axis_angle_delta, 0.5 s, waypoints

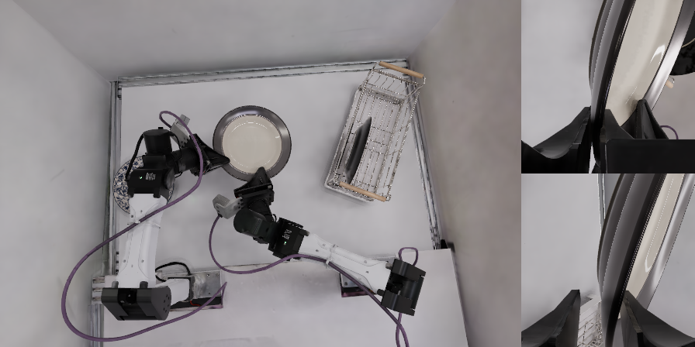R 329 48 242, 87 22 -45, 47 -3 88, 28. L 376 147 265, 38 -71 -60, 22 -56 80, 6. Camera 194 55 1031, 17 -1 -98, -7 -100 0

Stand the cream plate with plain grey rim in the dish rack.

right position: 0.1 -0.2 0.0; rotation: -0.36 -0.86 -0.37 0.3; gripper: 0.0
left position: -0.1 0.0 -0.1; rotation: 0.85 0.06 -0.51 0.4; gripper: 0.0
